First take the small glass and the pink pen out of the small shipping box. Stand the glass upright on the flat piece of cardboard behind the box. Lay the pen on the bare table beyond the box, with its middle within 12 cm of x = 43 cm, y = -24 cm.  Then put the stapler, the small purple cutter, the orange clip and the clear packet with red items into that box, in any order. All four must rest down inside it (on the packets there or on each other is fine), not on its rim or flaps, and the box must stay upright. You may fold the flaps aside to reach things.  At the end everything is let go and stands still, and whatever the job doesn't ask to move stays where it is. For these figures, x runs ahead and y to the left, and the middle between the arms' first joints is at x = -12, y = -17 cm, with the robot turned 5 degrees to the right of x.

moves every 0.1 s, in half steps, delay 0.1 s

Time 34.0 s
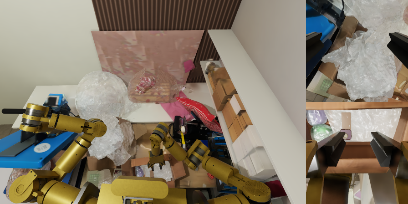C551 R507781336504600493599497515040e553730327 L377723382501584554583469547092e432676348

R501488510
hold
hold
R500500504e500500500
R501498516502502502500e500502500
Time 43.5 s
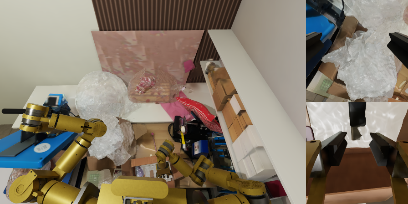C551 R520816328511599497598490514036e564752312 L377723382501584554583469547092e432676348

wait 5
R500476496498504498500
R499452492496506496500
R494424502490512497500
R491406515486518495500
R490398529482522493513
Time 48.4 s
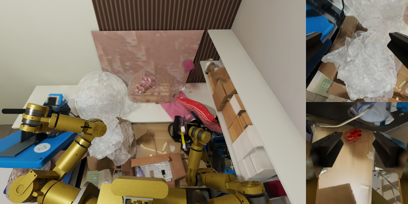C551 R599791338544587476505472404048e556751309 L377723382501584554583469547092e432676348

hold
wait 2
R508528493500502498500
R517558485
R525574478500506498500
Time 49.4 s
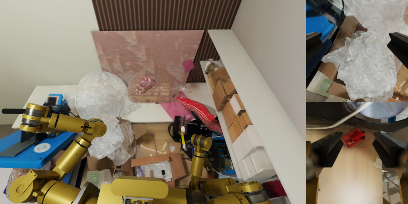C551 R606812333544586476499473404048e563760298 L377723382501584554583469547092e432676348

R523534488498494500500
R513526489496494502500
R511522489496494502500
R508512495e520512493
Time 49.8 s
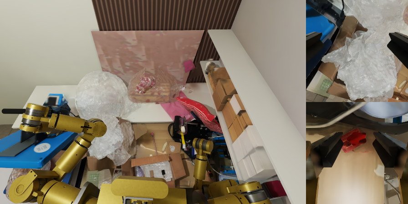C551 R608817332544587476504471404048e567764295 L377723382501584554583469547092e432676348

R504502496e516506499
R504498502
hold
hold
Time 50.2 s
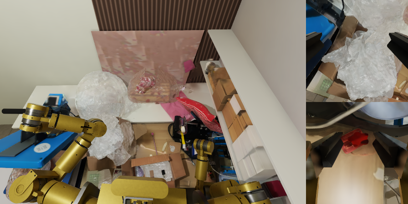C551 R609818331544586476504471404048e569765295 L377723382501584554583469547092e432676348

R500500500500500500460
R500500500500500500460
R500500500500500500465
R500500500500500500465
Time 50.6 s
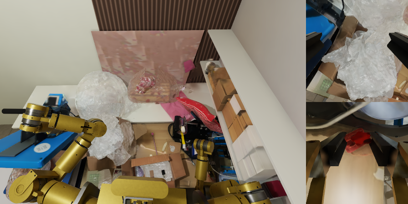C551 R609818331544586476504471404037e569765295 L377723382501584554583469547092e432676348

R500502500500500500465
R494488502498498500490
R488472503
R469458514494492502490
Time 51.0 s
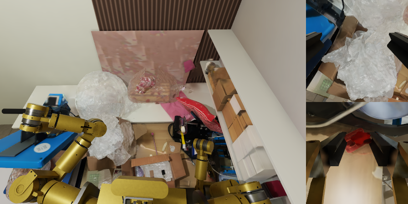C551 R608815331544586475505470405037e568763297 L377723382501584554583469547092e432676348

R451450519488488507490
R443452524489486509490
R441458522488486507490
R465478514492492505490
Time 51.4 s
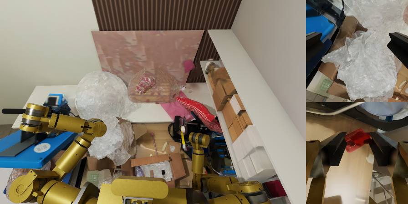C551 R597805334543585471515461409037e564758304 L377723382501584554583469547092e432676348

R491494509e484488505
Re490496497
R496500498
hold
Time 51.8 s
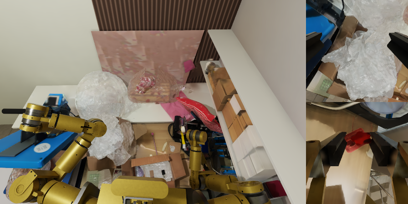C551 R596804336543586471517461410037e561755307 L377723382501584554583469547092e432676348

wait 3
R468484506492492503490
R439466512484484507490
R413452518479478511490
R399444519475474514490
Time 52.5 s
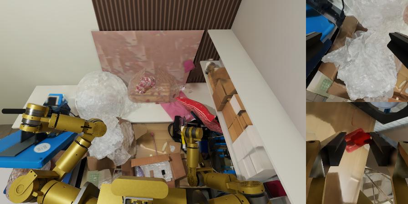C551 R585799337542584465527452417037e556748311 L377723382501584554583469547092e432676348

R391444517475470516490
R389446515475468518490
R388452509475466522490
R388458505477466523490
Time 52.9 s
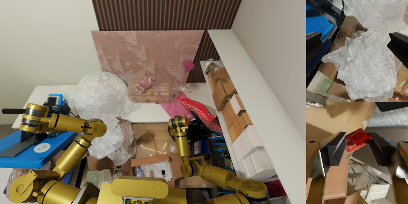C551 R562789339540581458552442438037e547733320 L377723382501584554583469547092e432676348

R394468501485464523490
R402476500492462525490
R410488498500462526490
R416498495506464526490
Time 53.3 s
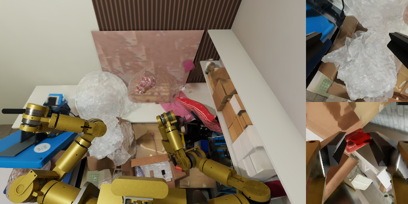C551 R538784338534586462578451461037e545724324 L377723382501584554583469547092e432676348

R423510493512464523490
R431518490516464523490
R439528492521464521490
R441532492525466520490
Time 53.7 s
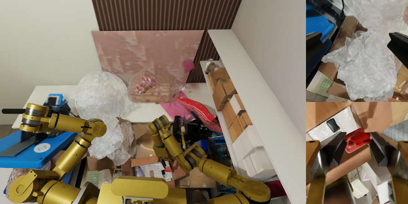C551 R522787336526595481593470480037e546729320 L377723382501584554583469547092e432676348

R449540491529468518490
R455546491531470516490
R463556492531472514490e540564471
R470564496533472514490e555566476
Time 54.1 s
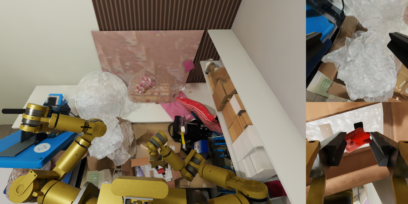C551 R511796335514599508599487497037e551741312 L377723382501584554583469547092e432676348

R488566507531474510490
R496566504526478506490
R502552504518484503490
R506538502510490501490
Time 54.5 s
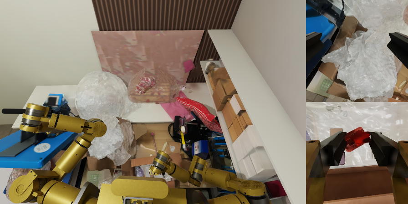C551 R508809336504596529599492512037e560751308 L377723382501584554583469547092e432676348

R506520502504496502490
R504506498e511500509
R502502500500500500514e503496510
R502500504502500500509
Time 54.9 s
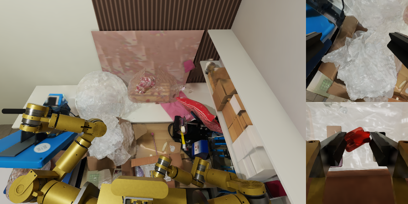C551 R508811337503595531599493513037e564754308 L377723382501584554583469547092e432676348

R500500502500500500507
hold
hold
hold
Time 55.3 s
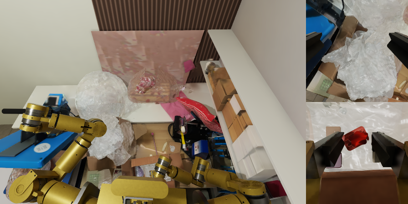C551 R508811337503595532599493513044e563753308 L377723382501584554583469547092e432676347

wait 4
R497474492496498498500 L506490524499514510486
R493450484492498497500 L513480549497530520486
R491418487482496497500 L522478559496538526491e497530508
R493396488476492496500 L526476562496542530500e493532512
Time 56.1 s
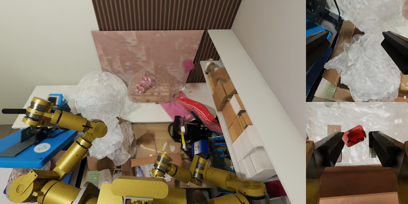C551 R509802334505597523598491516044e559748313 L381718391500584554593480531076e433677347

R507400512474490498500 L524480559494542530500
R522410525470488498500e497422580 L534480556494544528500
R553432545470492500500e534434592 L542480553494544528500
R576446563470494500500 L547480551494544528500e498516504
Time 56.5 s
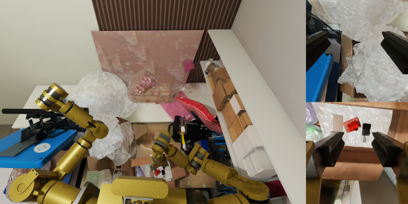C551 R514783337505600501596494528044e557735325 L387714403498587550600503499076e433681348

R590470564474500500500 L551482549496544528500e495516508
R590486560480504501500 L545484547494542530500
R581500551484506501500e581484551 L559484542494544528500
R573504541488508501500e579486541 L565484540494544526500
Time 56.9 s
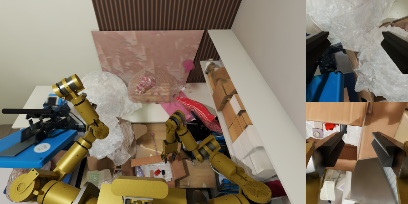C551 R531780347504598483596501529044e570729338 L399710413496588547591523465076e433682348

R562506534492506499500 L564486534494540524500e496494502
R546506525494506498500 L562486528493538522500e494494506
R525504512 L527492516497520512500
R506500504e514496505 L506496504
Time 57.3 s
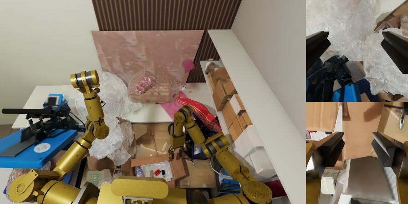C551 R541781353505597478597500525044e580728342 L411708419494589545575534443076e433680347

Re508496505
hold
hold
hold
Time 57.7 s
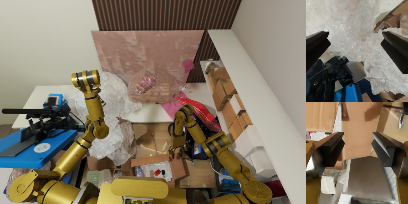C551 R541781352504597478597501526044e581727343 L411708419494589545575534443076e433680347

Le502500500
L504506502498504502500e502500500
L510512503494508506500e500498500
L516518503491512509500e500496500
L520524503489516509500e500494498
L526528504487518509500e500492498
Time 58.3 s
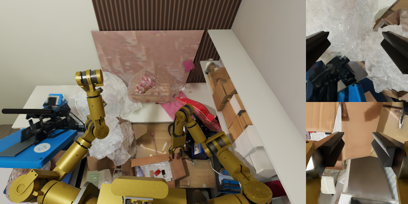C551 R541781352504597478597501526044e581727343 L413711420493591541568535435076e433679347

L532534502485522511500e498492500
L538540500483528513500e498492498
L544544497481532515500e498488498
L550548493479534515500e498488498
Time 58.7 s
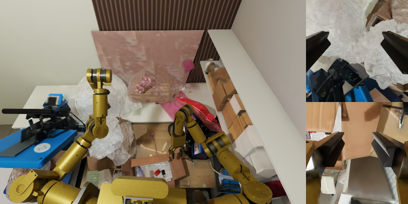C551 R541781352504597478597501525044e581727343 L421719421490595530549531419076e433677347

L553552489479538513500e498488498
L559554482479542513500e498488498
L566556474479544513500e498488498
L568558468479548513500e498488498
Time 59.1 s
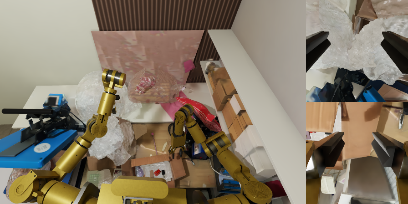C551 R541781352504597478597501525044e581727343 L434731417487598518519520404076e432675347

L570560459479550513500e498488498
L573558449479552511500e498488496
L572556439481554511500e500490496
L562552434483554511500e502492494
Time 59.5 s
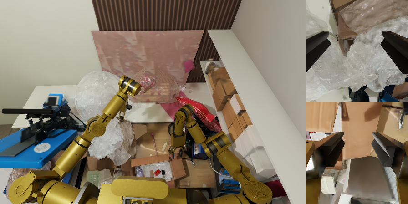C551 R541781352504597478597501525044e581727343 L450745406482598508474504404076e432672346

L573556419480556507500e498490498
L576556407478556505500e494482500
L556544408482556505500e500480494
L543536413486552507500e490480501
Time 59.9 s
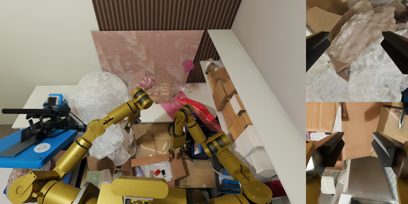C551 R541781352504597478597501525044e581727343 L465756387480598502436488424076e431670346

L542532403484554503500e498490498
L538532401486552503500e496490498
L528526402486550503500e498492498
L522522404488548501500e498492498
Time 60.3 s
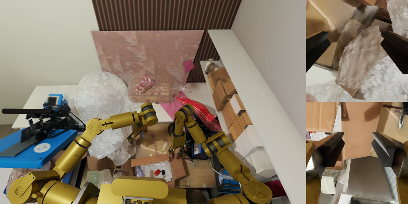C551 R541781352504597478597501525044e581727343 L472762368478598499415480451076e430668345

L516518409488544501500e496490500
L507512417490540501500e498492498
L503512426492536501500e496494500
L500508436492532501500e498494498
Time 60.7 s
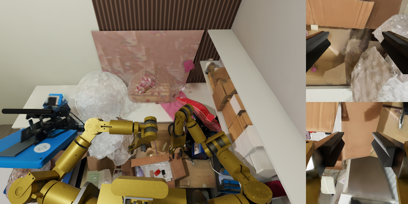C551 R541781352504597478597501525044e581727343 L474766350477597499405477481076e430666345

L499506446492526501500e498494500
L497504458494520498500e498496500
L498504470498516498500e496496502
L497502484498510500500e500500500
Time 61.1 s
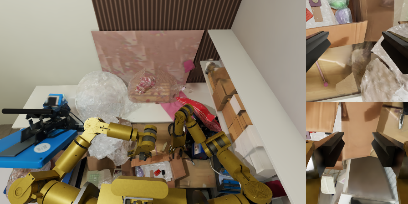C551 R541781352504597478597501525044e581727343 L474767341477597498403477498076e430665345

L500500494e502500498
hold
hold
hold
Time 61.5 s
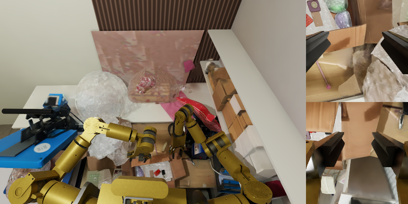C551 R541781352504597478597501525044e581727343 L473767340477597498403477500076e429665346

hold
L483516485
L464534470502500500500
L448542465
L440546466502502500500
L438548470504502500500
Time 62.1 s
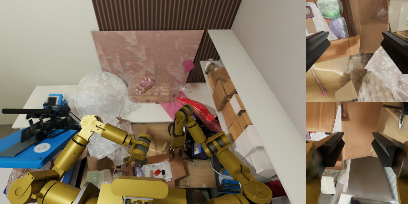C551 R541781352504597478597501525044e581727343 L463777332478598500402478499076e423665350

L436548474
L434552478502500498500e464524530
L435554480e464530530
L436556478500498502500
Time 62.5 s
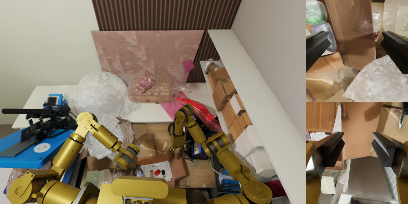C551 R541781352504597478597501525044e581727343 L452787328479598502402480498076e418668355

L439558482502496502500
L445564486502496504500
L447568489503494508500
L460574495502496506500e503568510
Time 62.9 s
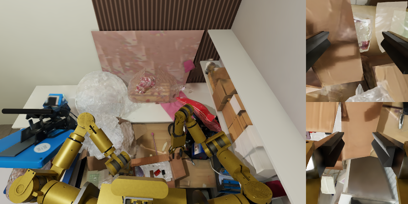C551 R541781352504597478597501525044e581727343 L441800325477597504403477493077e416676358

L470576500502498504500e501578510
L480566501502500502500
L490554507504504500500
L497542510504506498500
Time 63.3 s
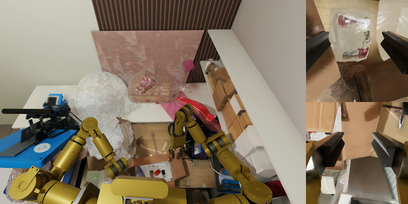C551 R541781352504597478597501525044e581727343 L437814328476597507403477493077e416687359

L499536510504508498500e492542505
L501528510504506498500e488542505
L500524504502504496500
L498512502
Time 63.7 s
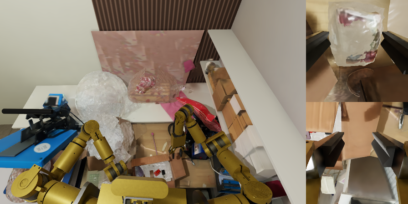C551 R541781352504597478597501525044e581727343 L438821330480597511402480497077e415694359

L496504498
hold
hold
hold
L500500500500500500460
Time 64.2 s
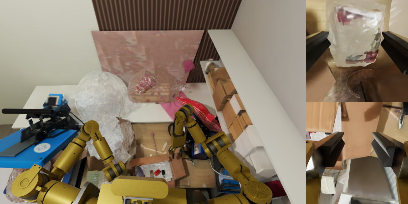C551 R541781352504597478597501525044e581727343 L437821330480597511402480498077e415695360

L500500500500500500460
L500500500500500500460
L500500500500500500460
L500500500500500500460
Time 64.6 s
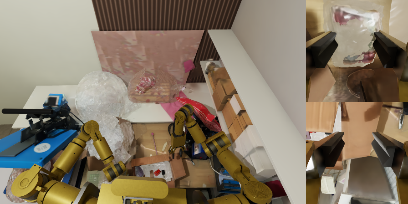C551 R541781352504597478597501525044e581727343 L437821330480597511402480498052e415695360

L500500500500500500460
L501482492498498502490
L505464486496494504490
L515446479496492502490
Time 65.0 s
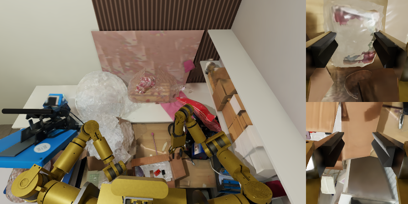C551 R541781352504597478597501525044e581727343 L436818327477597508403477496052e415693359

L520436475496492502490
L524440474494494500490e504482498
L527446476494494498490e498492500
L517470483
